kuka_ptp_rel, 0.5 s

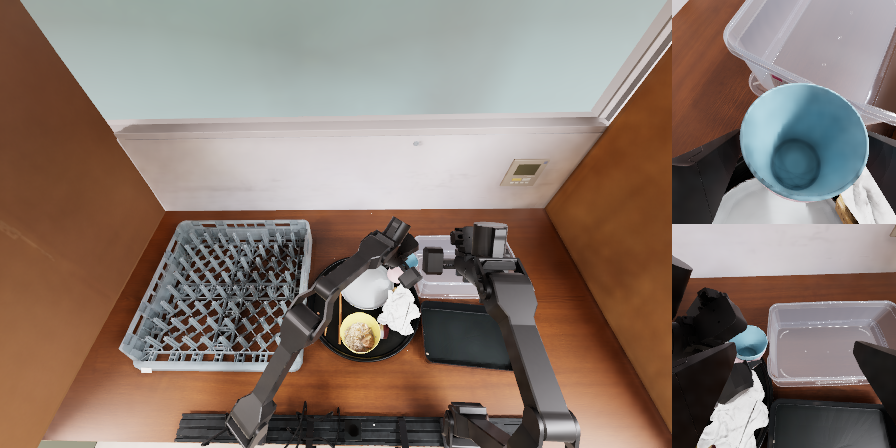R joints -1 70 73 -44 0 0, 353 -253 293, 75 -2 -66, -2 -100 1, 86. L joints -40 138 123 -38 10 19, 445 -169 106, 33 -51 -79, -88 -47 -6, 86. Camera -58 19 899, 64 4 -77, 3 -100 -3

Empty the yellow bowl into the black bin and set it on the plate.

L: PTP_REL {A1 0.02, A2 0.16, A3 0.10, A4 0.04, A5 0.20, A6 0.10}
L: GRIP(65.9)
